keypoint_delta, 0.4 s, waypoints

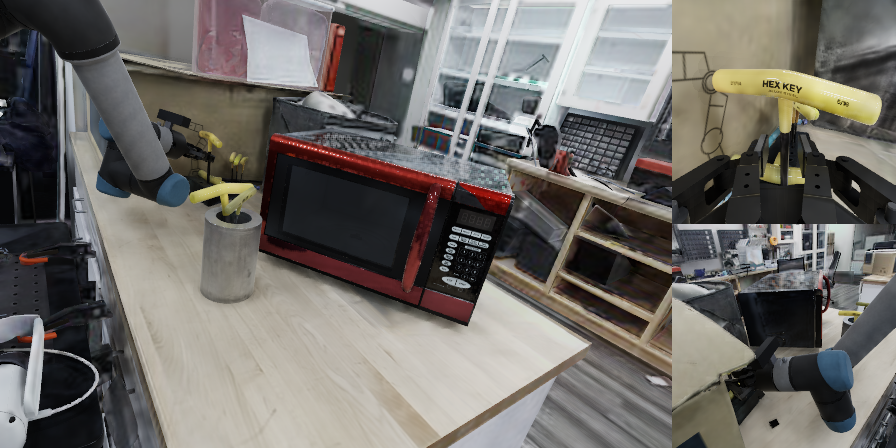R -329 313 1127, 47 34 81, 87 -1 -50, 28. Camera 439, 7 37 93, 98 -19 0

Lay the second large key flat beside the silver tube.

R502502502525500486477500513
